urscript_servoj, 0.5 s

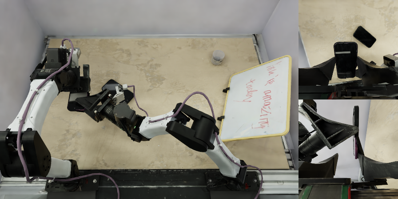R joints 65 129 74 57 12 88, 257 263 170, 59 80 2, 3 0 -100, 70. L joints -1 81 66 -40 4 -1, 338 292 160, 55 -8 -83, -4 -100 8, 75. Camera -157 11 957, 48 0 -88, 0 -100 0
servoj([1.1432, 2.2469, 1.2906, 0.9980, 0.2098, 1.5295]) # right
rq_move(51) # right
servoj([-0.0143, 1.4081, 1.1487, -0.6991, 0.0755, -0.0142]) # left
rq_move(36) # left

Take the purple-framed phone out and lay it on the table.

servoj([1.1449, 2.2399, 1.2945, 0.9719, 0.2230, 1.5235]) # right
rq_move(173) # right
servoj([-0.0163, 1.4118, 1.1541, -0.6965, 0.0643, -0.0166]) # left
rq_move(86) # left
